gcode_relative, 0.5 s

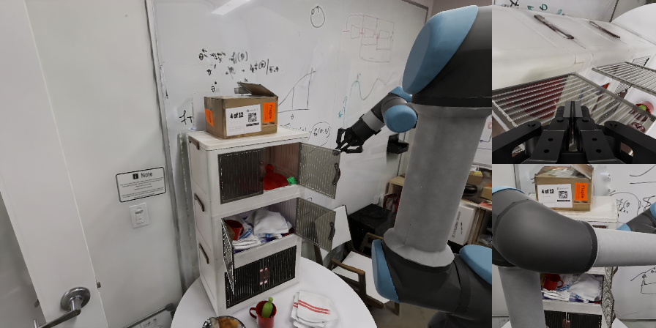R 534 -207 760, 62 25 -75, -69 -28 -66, 1. Camera -61 584 1008, 81 -49 -30, -52 -85 -2

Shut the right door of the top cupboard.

G91 G1 X-5.7 Y84.4 Z-0.2 A1.1 B-2.3 C-5.8 S0.3
